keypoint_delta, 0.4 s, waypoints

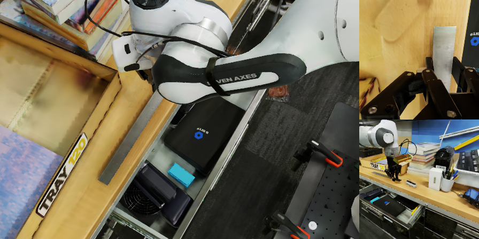R -41 931 473, 1 100 0, 87 -1 -50, 26. Camera 1300, 0 92 39, 100 0 0

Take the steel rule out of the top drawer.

R495511501520499486475500512
